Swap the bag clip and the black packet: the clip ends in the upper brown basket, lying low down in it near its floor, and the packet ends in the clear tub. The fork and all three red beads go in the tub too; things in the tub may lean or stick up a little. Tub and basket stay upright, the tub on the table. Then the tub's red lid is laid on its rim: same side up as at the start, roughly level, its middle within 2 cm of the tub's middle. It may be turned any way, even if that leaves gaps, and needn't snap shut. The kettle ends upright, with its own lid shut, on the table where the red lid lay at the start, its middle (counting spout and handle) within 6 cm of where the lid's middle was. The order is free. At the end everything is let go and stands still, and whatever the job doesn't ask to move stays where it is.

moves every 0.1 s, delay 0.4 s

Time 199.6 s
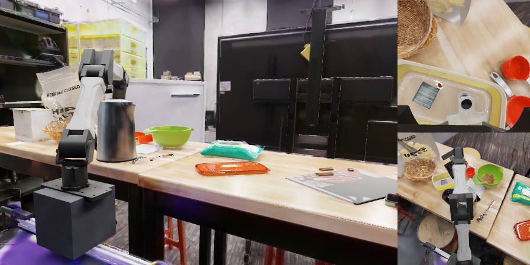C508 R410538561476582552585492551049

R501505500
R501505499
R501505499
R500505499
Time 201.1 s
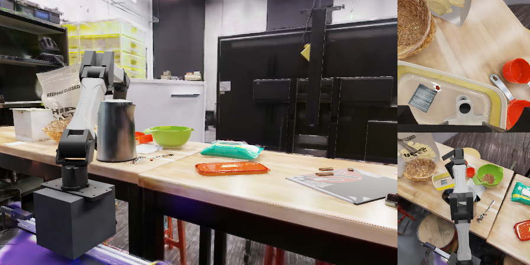C508 R410541563475582552584492553049

R492503517505497500500
R491504515505498500500
R491507513504498500500
R491504511503498500500
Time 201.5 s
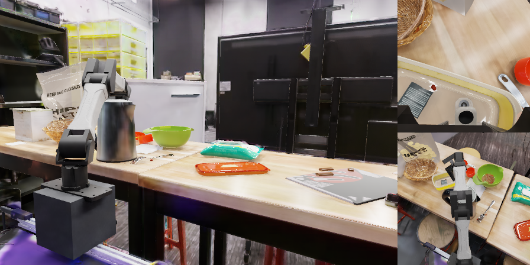C508 R409551565474584548582493557049

R491501508503498500500
R491497507503498500500
R492495506503499500500
R492495505502499500495
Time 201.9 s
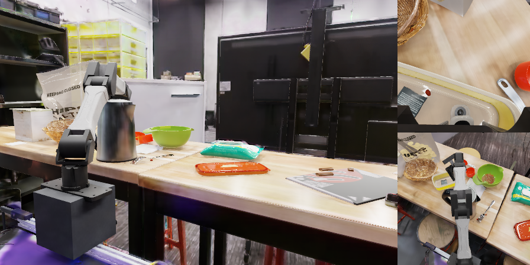C508 R409554568474583550582491557049

R492495505502499500495
R493495505502499500490
R495497503501499500490
R498499501501500499495
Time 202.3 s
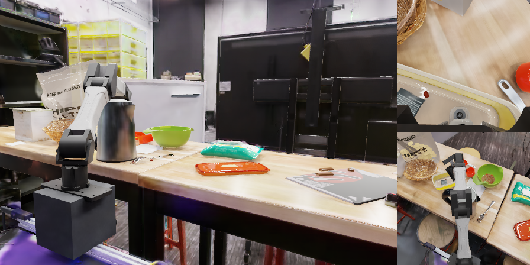C508 R409554569473582550581491557046

R501501500500500499490
R502501500500501499490
R502501499500500499490
R502501499500500499490
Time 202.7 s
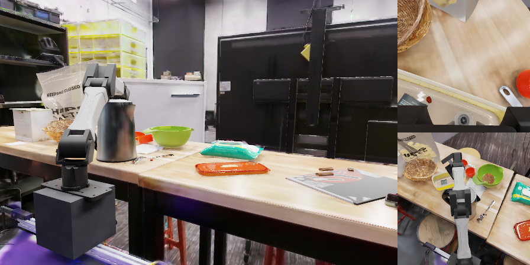C508 R406553570473581551581490558033

R502501499500500499495
R502502499500501500495
R502491499500501500495
R502480497499501500505
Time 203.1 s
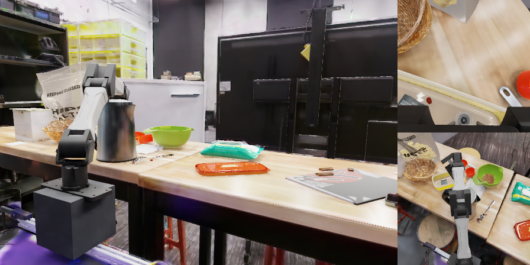C508 R406553570472581552580490558029

R503465496500501500500
R504451495
R504446493502501500500
R505446489502501500500
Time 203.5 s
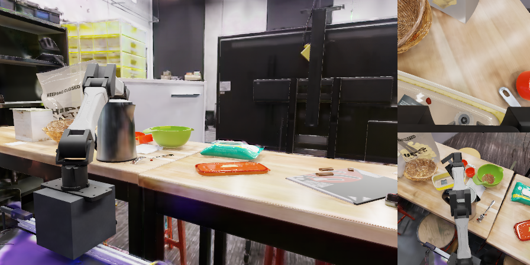C508 R406553571472581552580490559029

R505456485501501500500
R505455484
R505456488
R505457491504501500500
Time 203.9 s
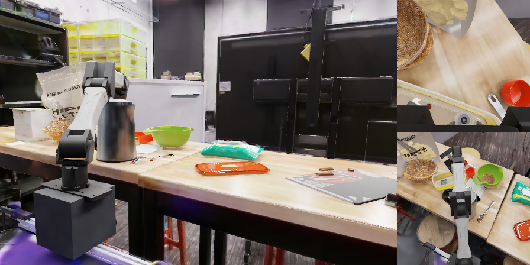C508 R406541573472578556580487558029

R504467491503500500500
R504474490
R504477490
R504477490
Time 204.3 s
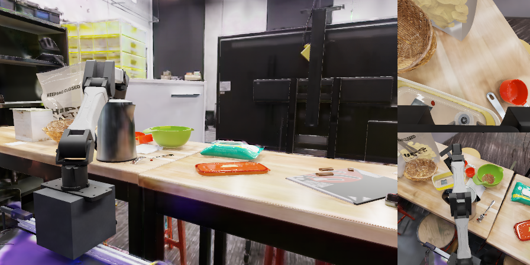C508 R406536571472579555580487558029

R502477492
R502480495
R502488498
R501498500
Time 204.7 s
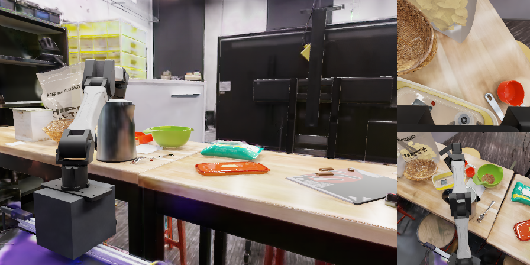C508 R406534570472579555580487558029

R501504501
R501505501
R501505502
R501504502
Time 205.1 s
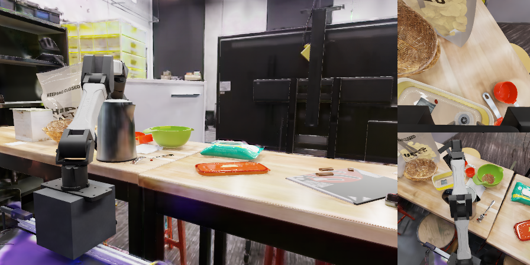C508 R407528569472577557580486558029

R501504502
R500504502
R500504502
R499504502
R499504502
R499505501
R499504501
R499505501
R499505501
R487503503502500502500
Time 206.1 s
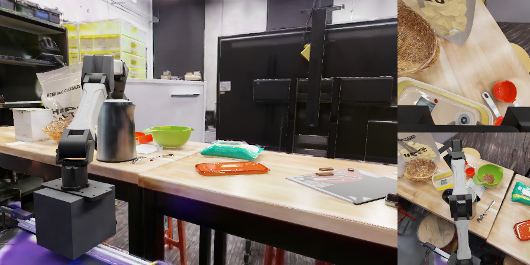C508 R407527568472577557580486558029

R475502505504499503500
R463500506506498504500
R452491506508498506500
R445480508511498507500
R445473510513499507500
R449469510514500507500
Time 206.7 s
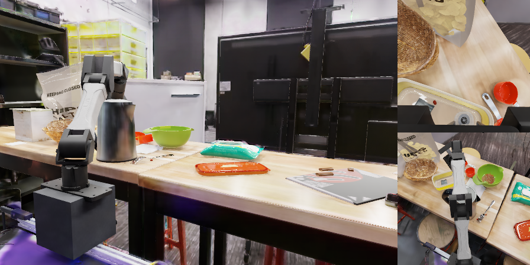C508 R406530569472577557580486558029

R454468510514501507500
R455469509514501507500
R456468509514502507500
R455469509514502507500
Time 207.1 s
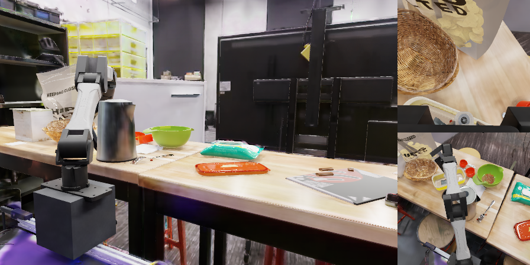C508 R390533571465573559577487562029

R454470509514502507500
R454474508513502508500
R454478509512502508500
R455486510510502507500
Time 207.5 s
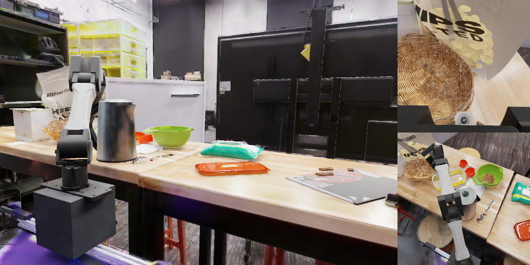C508 R376530573460565564576485563029

R456494512509502506500
R462509514506502505500
R470520514503503504500
R480525513501503502500
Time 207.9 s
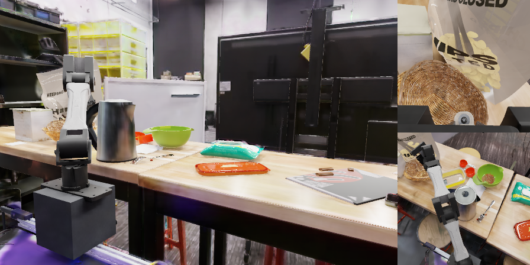C508 R360524575454554571576482563029

R488525512500504501500
R493514508500504501500
R493509507501503502500
R492506506501503502500
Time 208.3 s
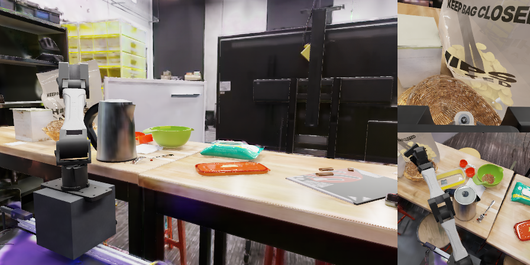C508 R350529579451550572575481564029

R491507506501503502500
R492508505500503502500
R492510503
R493509502
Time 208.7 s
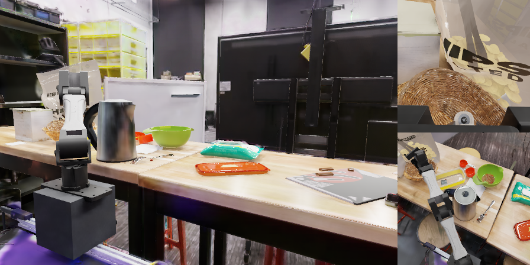C508 R349536581453552571575482563029

R493508501
R493508502499502501500
R492508502
R492508501
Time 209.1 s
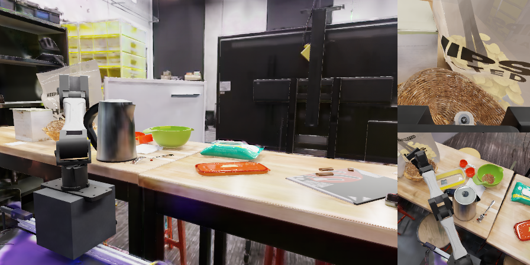C508 R349539583453551572576482563029

R494509497498502500500
R494507497498502500500
R494505497498502500520
R494505497498502500520
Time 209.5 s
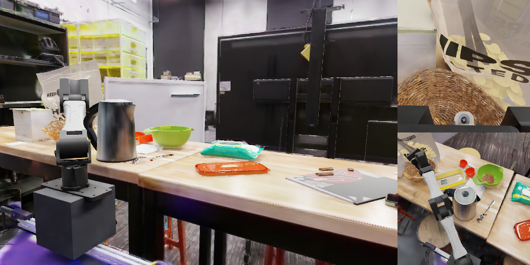C508 R348541584452550572576482563029

R494506496498502500514
R495508495497502499500
R496509495497502499500
R498509496497501499500
